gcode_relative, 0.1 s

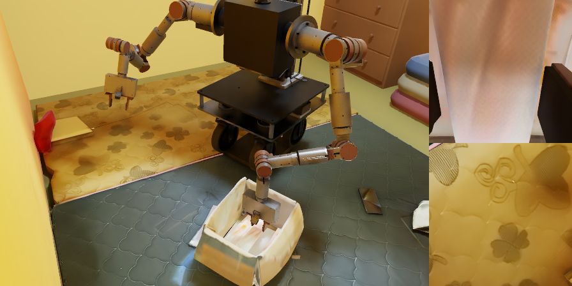R 460 -452 359, 30 -1 -96, 61 -77 20, 72. L 431 389 105, -1 0 -100, 10 -100 0, 44. Camera 1320 938 1210, -62 -55 -56, -66 75 0

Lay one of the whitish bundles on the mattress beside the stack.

T1 G91 G1 X0.0 Y0.0 Z0.0 A0.0 B0.0 C0.0 S71.4
T2 G91 G1 X1.9 Y-0.7 Z22.2 A0.0 B0.0 C-0.4 S39.9
